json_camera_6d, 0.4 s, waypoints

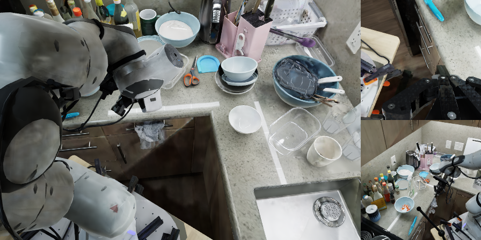R -226 -40 885, -62 36 70, 20 -79 58, 0. Camera 880, 0 -54 -84
{"arm": {"position": [-0.226, -0.040, 0.885], "rotation": [-0.757, -0.498, -0.423, 0.195, -0.790, 0.581], "gripper": 0.000}}

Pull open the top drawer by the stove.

{"arm": {"position": [-0.347, -0.006, 0.938], "rotation": [-0.403, -0.877, -0.262, 0.597, -0.469, 0.650], "gripper": 0.000}}
